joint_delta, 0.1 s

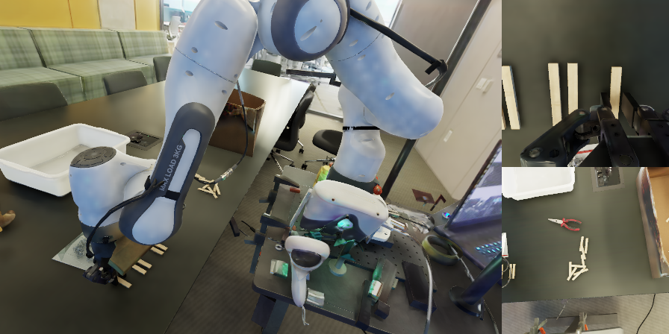R joints 44 53 -2 -105 0 158 43, 449 408 14, 0 0 -100, 1 100 0, 17. Camera 89 662 599, 25 -82 -51, -91 -38 16

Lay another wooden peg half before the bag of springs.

R499471500479498492496504
